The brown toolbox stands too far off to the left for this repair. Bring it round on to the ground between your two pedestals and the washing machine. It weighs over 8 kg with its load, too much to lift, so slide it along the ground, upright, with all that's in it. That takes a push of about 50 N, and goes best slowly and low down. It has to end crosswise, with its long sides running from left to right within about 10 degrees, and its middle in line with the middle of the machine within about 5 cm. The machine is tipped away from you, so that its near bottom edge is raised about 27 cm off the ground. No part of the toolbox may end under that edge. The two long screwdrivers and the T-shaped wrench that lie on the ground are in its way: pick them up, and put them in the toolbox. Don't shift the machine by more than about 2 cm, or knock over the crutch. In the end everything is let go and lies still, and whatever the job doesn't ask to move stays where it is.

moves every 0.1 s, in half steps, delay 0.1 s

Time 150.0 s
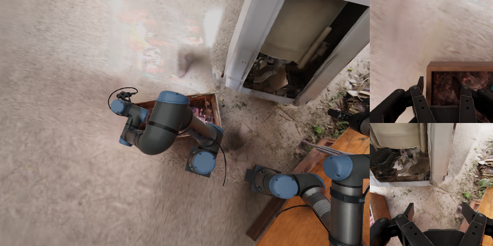C580 R669701296515588546596498472087 L412818330497598520599500515055

L513486527500506500500
L516488525
L521486531502506499500
L500500500500500500500
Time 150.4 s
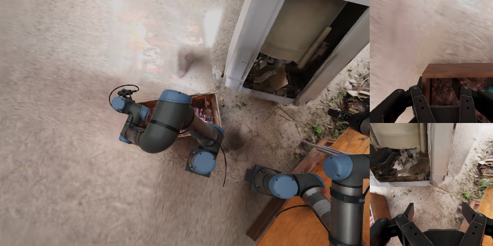C580 R669701296515588546596498472087 L413817333497598520599500513055

L500500500
L494500490
L499496498
L496500493
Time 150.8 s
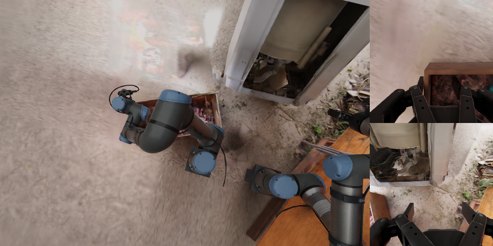C580 R669701296515588546596498472087 L413818333498598520599500513055

L506496508
L512494518502502501500
L516490525
L516488525502506501500
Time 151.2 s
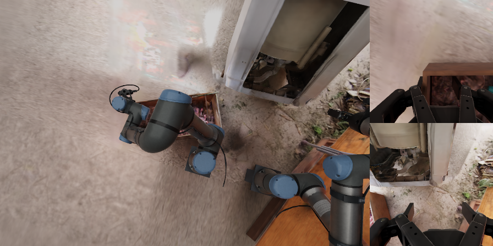C580 R669701296515588546596498472087 L414817334498598520599500513055

L520488526500506500500
L500500500500500500500
L500500500
L490506483
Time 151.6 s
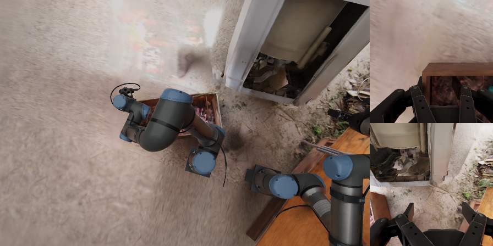C580 R669701296515588546596498472087 L415817336497598520599500512055

L493502488
L493500494
hold
L504496509500502500500
